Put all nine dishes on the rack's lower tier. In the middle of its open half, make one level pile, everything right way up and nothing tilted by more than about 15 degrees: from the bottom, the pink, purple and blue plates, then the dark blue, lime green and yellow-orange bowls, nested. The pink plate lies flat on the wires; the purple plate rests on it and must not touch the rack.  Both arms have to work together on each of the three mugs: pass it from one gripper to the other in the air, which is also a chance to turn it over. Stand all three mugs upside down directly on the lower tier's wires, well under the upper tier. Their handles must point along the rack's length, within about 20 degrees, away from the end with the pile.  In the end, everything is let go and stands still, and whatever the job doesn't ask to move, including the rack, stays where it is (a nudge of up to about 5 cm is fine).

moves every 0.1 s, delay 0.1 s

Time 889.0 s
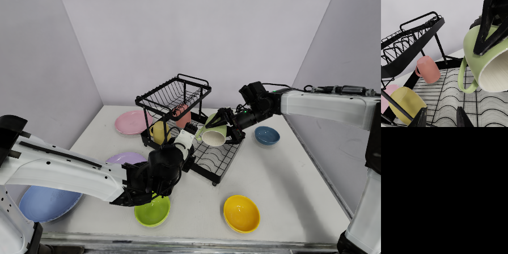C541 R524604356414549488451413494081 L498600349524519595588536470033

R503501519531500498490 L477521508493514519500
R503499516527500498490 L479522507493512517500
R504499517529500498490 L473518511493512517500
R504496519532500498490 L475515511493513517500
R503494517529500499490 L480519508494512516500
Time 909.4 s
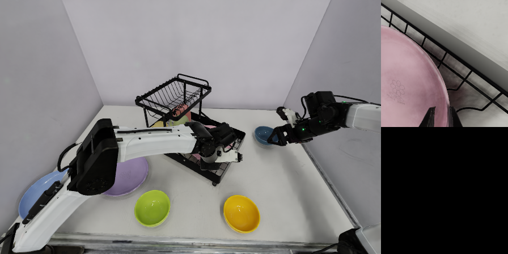C541 R591614365469586541408484464090 L524640351517586548495549413017

L492483487
L491469482
L484451485499502499500
L477435488499505498500
L468432490499506497500
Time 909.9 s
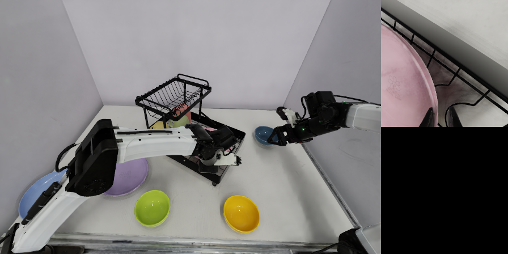C541 R591614365469586541408484464090 L521639349515587548493549413017

L462435492499507496500
L456447491498508497500
L453462492498507498505
L454471491498507498505
L458476488498507498500
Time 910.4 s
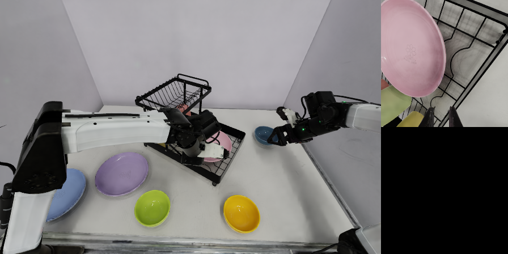C541 R591614365469586541408484464090 L504624345516587547485549414021

L460477486498507497500
L461478486498507496500
L458480485498507496500
L471481490498505496500
L472483489499505496500
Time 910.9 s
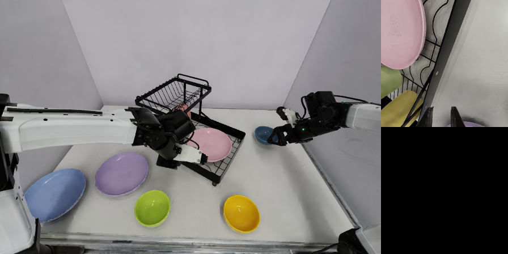C541 R591614365469586541408484464090 L487622339516588544478547415021

L471486487499506496500
L459492482497506497500
L468488487498505496500
L471485489499505495500
L471489487499505496500
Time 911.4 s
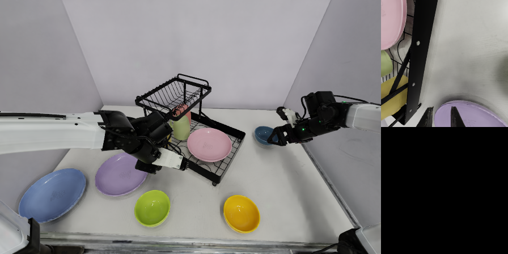C541 R591614365469586541408484464090 L475621336517588544473547416021

L462495481498506498500
L470494485497505497500
L470492485498505497506
L469495484498505497506
L460500480497506498500
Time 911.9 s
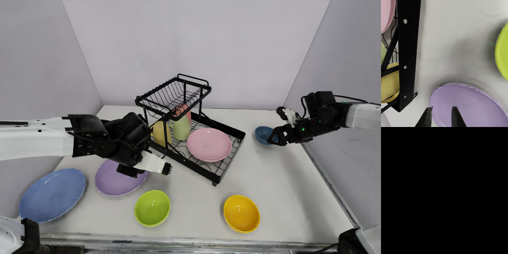C541 R591614365469586541408484464090 L462621331518588544469547417026

L470497483497505498500
L471496483498506497500
L469500481497506498500
L459506476497506500500
L469502481497505499500
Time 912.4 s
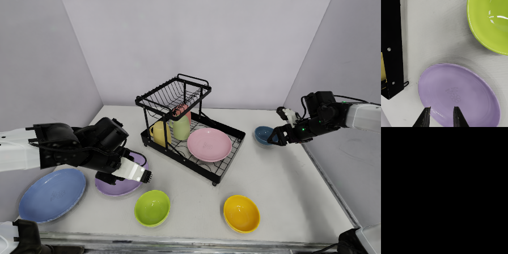C541 R591614365469586541408484464090 L447622327519588544466548419026

L470502479497506499500
L468506478496507500500
L459511474496506501500
L470507477496506500500
L472509476497507500500
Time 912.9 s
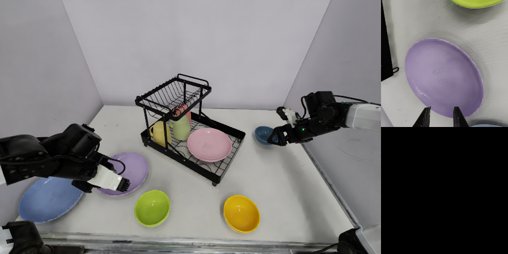C541 R591614365469586541408484464090 L433624322519587546463550422027

L472513476497508500500
L467517474496507501500
L473513476497507500500
L484514482496508499500
L492519485496508499500
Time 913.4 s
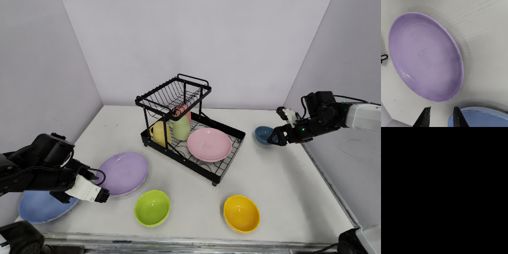C541 R591614365469586541408484464090 L422627318518585549460552425027

L495521488495507498500
L498517491497506497500
L501510495499505496500
L504505497500504495500
L506505498499504495500
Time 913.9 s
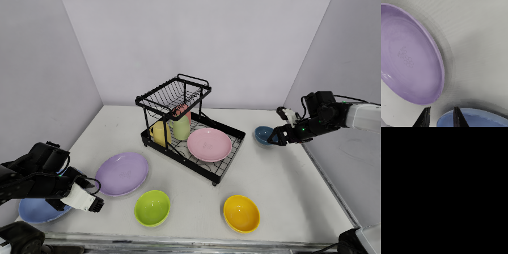C541 R591614365469586541408484464090 L418634316517588545455548425027

L507505499499503495500
L507506500499502495500
L508507500499502495500
L508505499498502495500
L507503498498502495500
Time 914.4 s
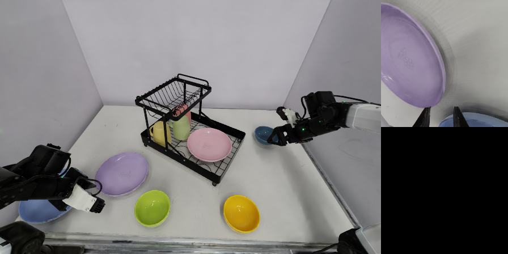C541 R591614365469586541408484464090 L418636318517587547454549426027

L507500497498502495500
L506499496498502495500
L506500495497501495500
L506500495497501495500
L505500495497501495500
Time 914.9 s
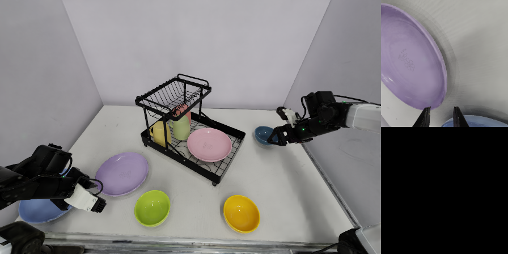C541 R591614365469586541408484464090 L419636318519586547454550427027

L503500496498501497500
L502500496
L501501496
L500501497
L499501498
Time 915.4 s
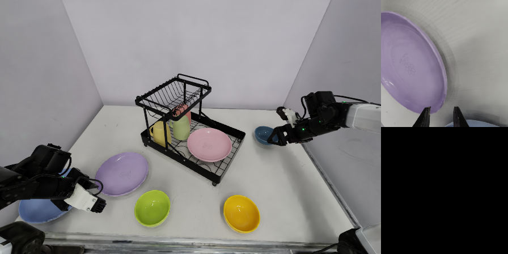C541 R591614365469586541408484464090 L420636317522587545456550426027

hold
hold
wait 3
L501506504
L502512507
L503518510
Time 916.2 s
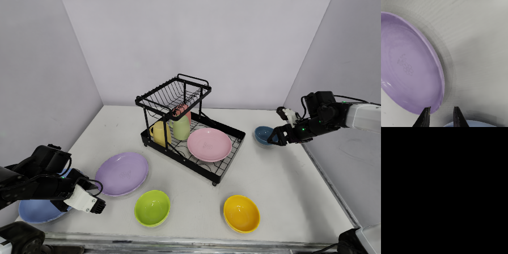C541 R591614365469586541408484464090 L420638317522587544455549425027

L504521514
L505517517503499499500
L506513519505500499500
L506508519506500498500
L505507516506499498500
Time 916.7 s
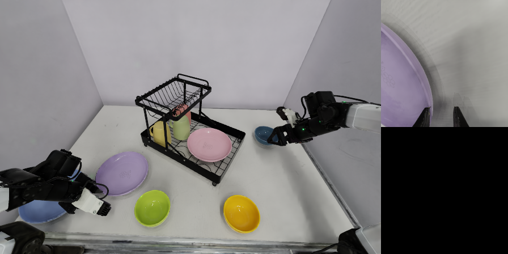C541 R591614365469586541408484464090 L420646319521589540455545423027

L503506512505499499500
L502507509504500499500
L501505507
L500504504
L500503501500500500490
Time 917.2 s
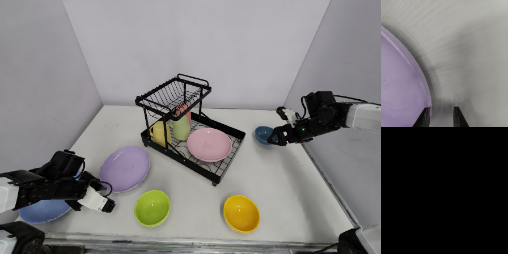C541 R591614365469586541408484464090 L422648322522587545456550426027

L499503499499500501490
L499503498499500501476
L498503496497499502482
L496503495497499502491
L495504493496499503500
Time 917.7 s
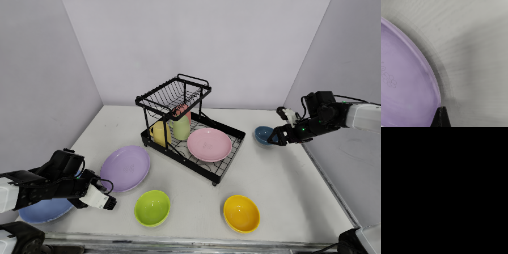C541 R591614365469586541408484464090 L423647324524585547456553427000

L496497495497499502500
L496492494497499502500
L500474497
L506453504502500500500
L522436508504503498500
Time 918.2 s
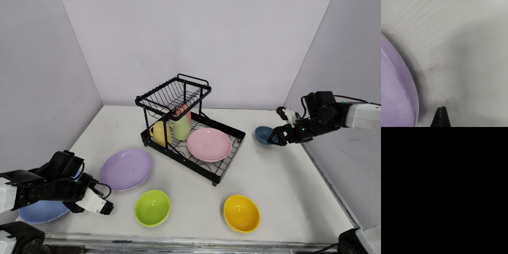C541 R591614365469586541408484464090 L421646320522588542455547424000

L534432503502504497500
L546442491498507498500
L552450484497507498500
L548463483497505500500
L543471486498502500500
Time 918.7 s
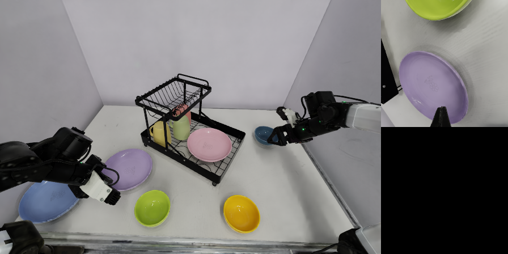C541 R591614365469586541408484464090 L440623318532587537443549434000

L538474491499500500500
L526479498501497499500
L529479502502498498500
L534479504502498498500
L543477503502500498500
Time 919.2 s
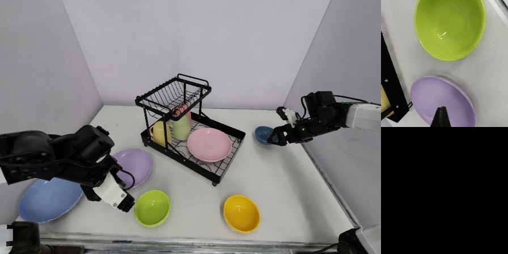C541 R591614365469586541408484464090 L451619313531590532438544435000

L549477507503500497500
L549478511503499497500
L548479515504499497500
L549480520504498497500
L547481523504498497500
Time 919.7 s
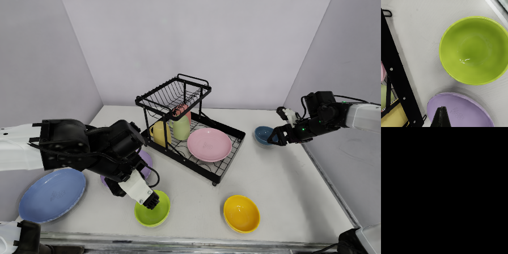C541 R591614365469586541408484464090 L468616315530591530434542438000

L546481526504497497500
L544482530504496497500
L542483532504496498500
L539484533504495498500
L536485537504494498500
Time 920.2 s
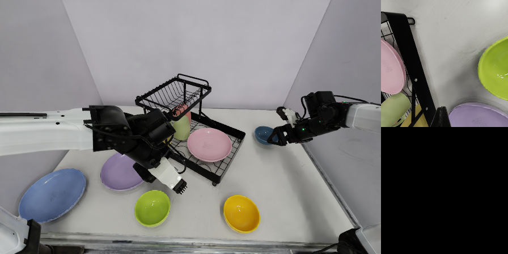C541 R591614365469586541408484464090 L483615324529591531434542438000

L534486539504494498500
L533486542504493498500
L522487534504494498500
L520488535504494498500
L520489536504494499500
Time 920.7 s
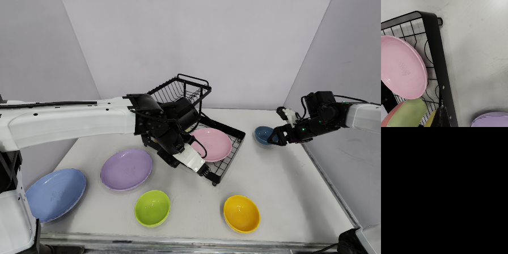C541 R591614365469586541408484464090 L496614335527591532436542436000

L527488543504493498500
L521491537504494498500
L513498537503494499500
L509500538502493499500
L512498543502493498500
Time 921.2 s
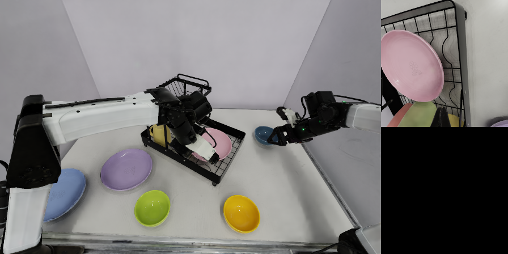C541 R591614365469586541408484464090 L504616347525591534439542433000

L509497535502494498500
L503504522501496499500
L500506512
L502506510502498497500
L502509511502498497500
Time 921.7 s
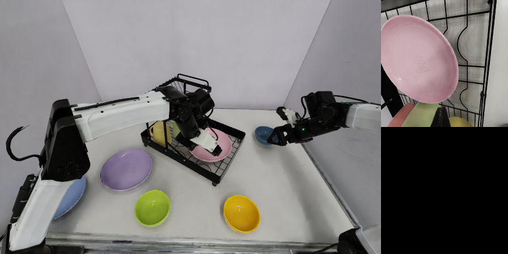C541 R591614365469586541408484464090 L506620355523591535441541431000

L503509512502498497500
L505502512503498496500
L506502511503499496500
L505504509503499496500
L504505509502499497500
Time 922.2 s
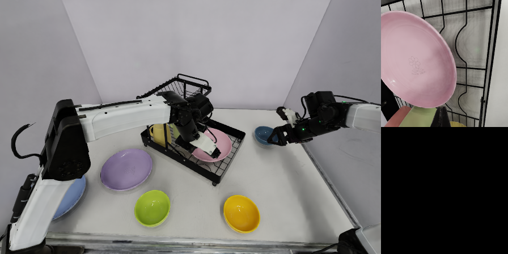C541 R591614365469586541408484464090 L505624356522591534441541430000

L504505509502499497500
L505500509503499496500
L505499509503499496500
L504498508503499496500
L505494509503499496500
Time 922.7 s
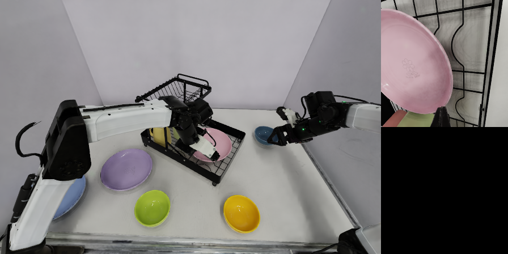C541 R591614365469586541408484464090 L505627356522591534441540430000

L505493509503499496500
L505492508503499496500
L504492508503499496500
L503493506502499497500
L502494503
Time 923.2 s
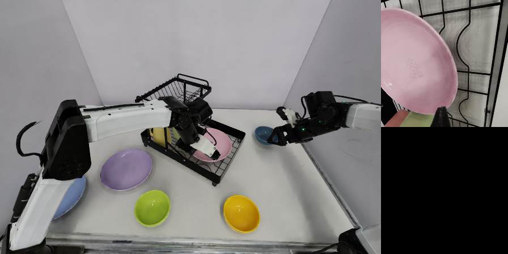C541 R591614365469586541408484464090 L506627358524590536443543430000

L501495501
L501496500
L501496500
L501496500
L501496500
L501496500
L501496500
L501496500
L501497500
L500498499
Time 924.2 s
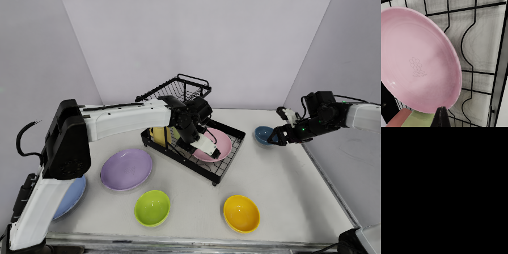C541 R591614365469586541408484464090 L506626358524590537443544430000

hold
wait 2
R503498497500501498500 L496496491500498500514
R506495495500502497500 L493492484500496500506
R507493494500502497500 L485489472501492499507
R508492492500503496500 L479484465502489498500
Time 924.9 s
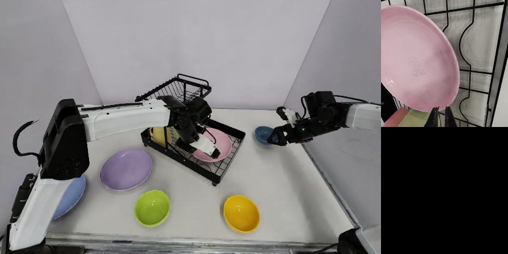C541 R591614365470586541408484464090 L504626356523591536446542428004

R508491491500503496500 L479482462504489497500
R508491493500503497500 L478483467504488495505
R506494494500502497500 L472490474504486494505
R505496495 L466498477503485495500
R505496495 L462503479502485494505
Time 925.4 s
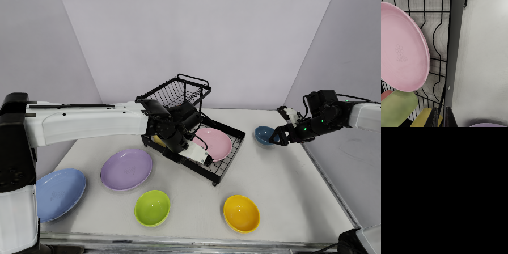C541 R592613364471587541407486465090 L493621341521590539457544421010

R505496495 L464503480502485493505
R504496496 L463504481502486493500
R503497497 L475503488503489494500
R502499499 L474505489503489494505
L471509489503489494505
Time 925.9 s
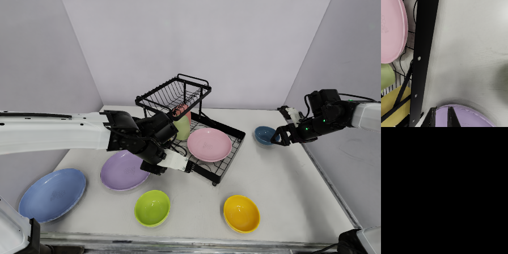C541 R593611362474587541407488466090 L480621333521588542472547416016

L462513486502488495500
L470509490502490496500
L471507493502489494505
L469511493502488494505
L458518490501487494500
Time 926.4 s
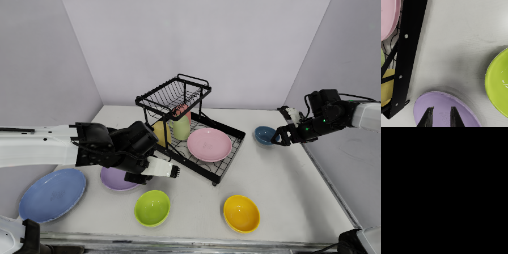C541 R593611362474587541407488466090 L469624327522587544484548414023

L466513493501489496500
L468513495502488495506
L468515495502488494506
L461523492501486495500
L466519495501488496500
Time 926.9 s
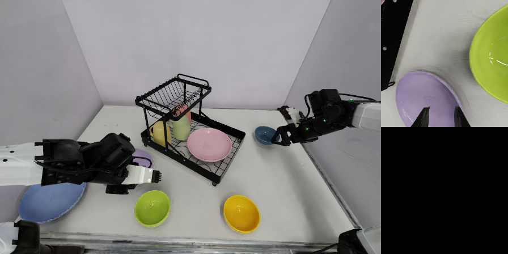C541 R593611362474587541407488466090 L455628321522586547499548412029

L475516498502489495500
L479517501502490496500
L479520500501490496500
L482518500501491497500
L486515501501493497500
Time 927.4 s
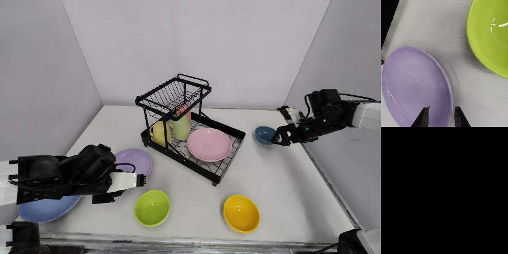C541 R593611362474587541407488466090 L447632320523584550512548413029

L489513502501494498500
L490512502501495499500
L491512502501495499500
L492514502501495499500
L491515502500495499500
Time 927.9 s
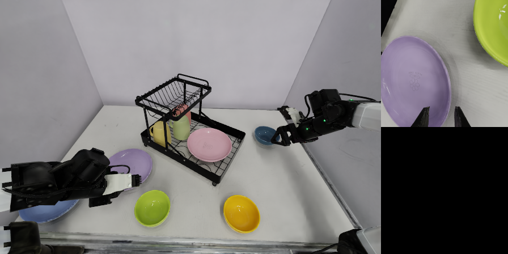C541 R593611362474587541407488466090 L445634320523582552518549415029

L492514502500495499500
L494511502501497500500
L496509501
L497508501
L497508501
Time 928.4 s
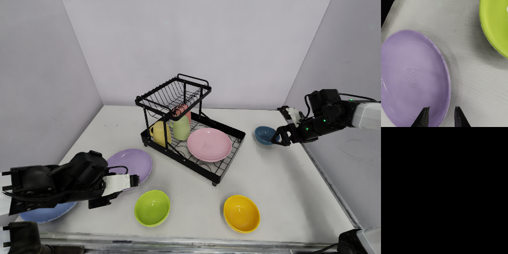C541 R593611362474587541407488466090 L444636320523582553521549415029

L496508501
L496508501
L496508500
L497506501
L498503501
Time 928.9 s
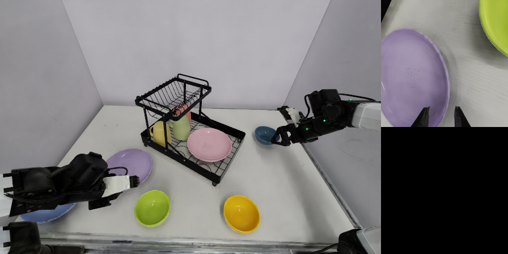C541 R593611362474587541407488466090 L443637320522582553521549415029

L499501501
hold
hold
hold
hold
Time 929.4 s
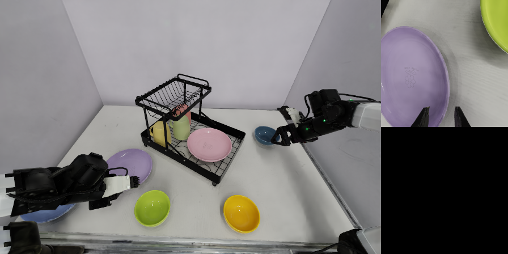C541 R593611362474587541407488466090 L443638320522582553522549416029

L502506503
L505511506
L507516508
L508516509
L510513510
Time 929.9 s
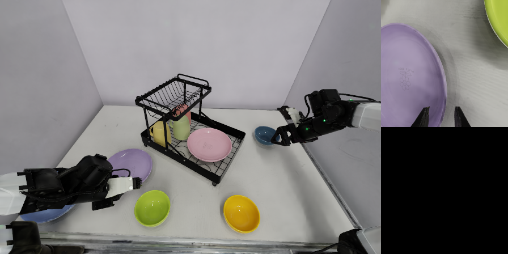C541 R593611362474587541407488466090 L443643321519584551521548415029

L511510510502501497500
L511510509502501497500
L510510507502501497500
L509508505502501497500
L508506504502501497500
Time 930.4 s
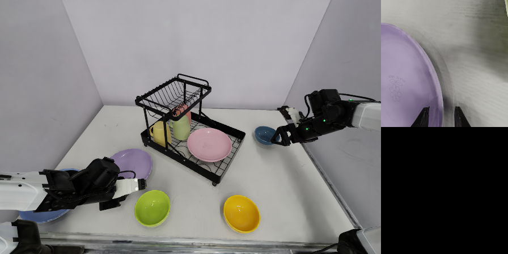C541 R593611362474587541407488466090 L445648324519583552522548415029

L508502503502501497500
L506500502
L504500499500501499487
L502499498500501500487
L502498498500501500475
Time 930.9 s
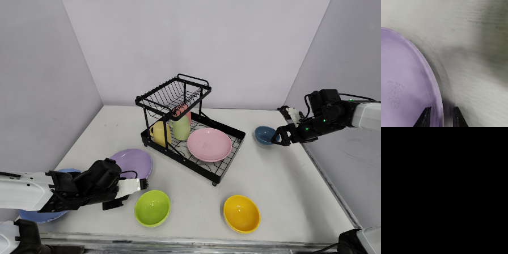C541 R593611362474587541407488466090 L447649325521582553523549416017

L502498499500501500483
L501497499500501500492
L502496498499501500494
L502491498499501499494
L502485497499501499494
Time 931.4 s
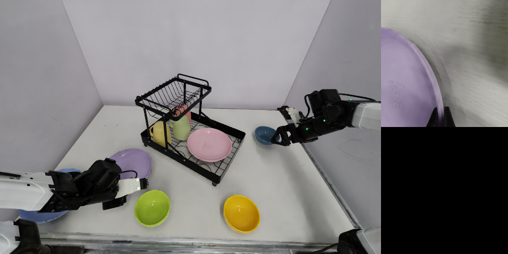C541 R593611362474587541407488466090 L447649325520582554523550416006

L505469496499502500494
L509455496
L520443489499505501495
L531436483499507501495
L540439472498509502495
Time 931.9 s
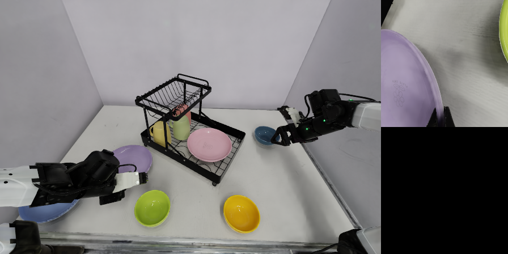C541 R593611362474587541407488466090 L451634323523582553519549415006

L541445467498508503495
L536460467498506504495
L532472471498504505495
L528478476498503505495
L532478482499503504495
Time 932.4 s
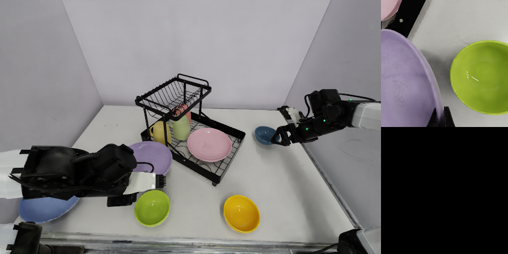C541 R593611362474587541407488466090 L467621311527585546506546411006

L538475486500504502495
L541475490500505501495
L543478495500506501495
L544479500500506501495
L544481502499507501495
